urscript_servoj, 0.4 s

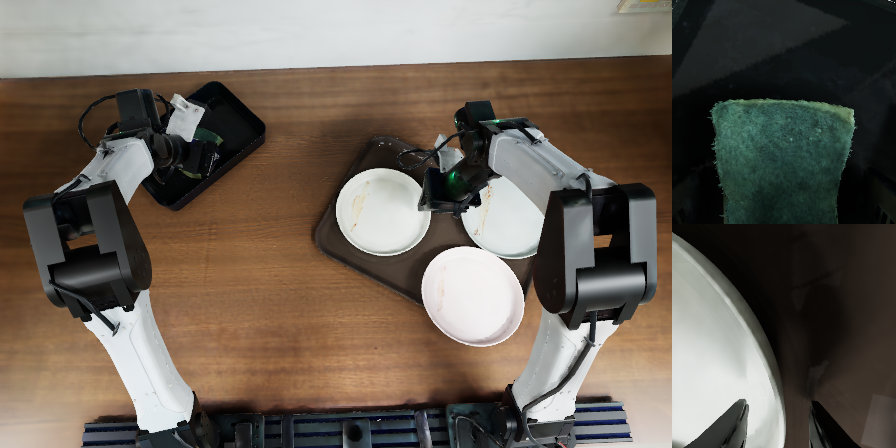R joints 4 122 85 -53 -19 4, 391 -165 27, -3 32 -95, 1 -95 -32, 31. L joints 10 133 95 -22 18 30, 545 296 16, 51 -23 -83, -40 -92 1, 78. Camera 70 26 790, 36 -1 -93, -4 -100 0
servoj([0.0701, 2.1311, 1.4878, -0.9329, -0.3256, 0.0750]) # right
rq_move(172) # right
servoj([0.1765, 2.3225, 1.6575, -0.3889, 0.3222, 0.5206]) # left
rq_move(44) # left

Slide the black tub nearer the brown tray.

servoj([0.0703, 2.1311, 1.4869, -0.9318, -0.3200, 0.0751]) # right
rq_move(173) # right
servoj([0.1751, 2.3228, 1.6574, -0.4017, 0.3119, 0.5187]) # left
rq_move(46) # left
